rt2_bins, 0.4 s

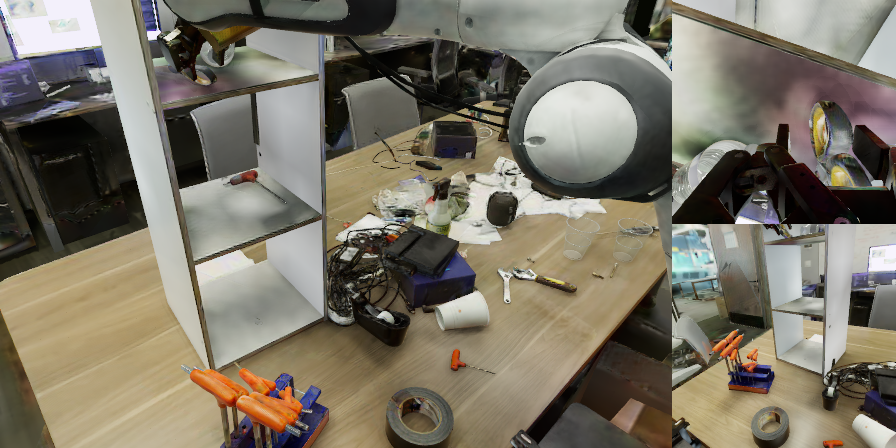R 795 106 649, 55 -17 -82, -11 96 -28, 47. Camera 61 432 836, 65 -54 -53, -63 -77 0

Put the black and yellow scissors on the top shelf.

0 116 130 139 128 128 128 103
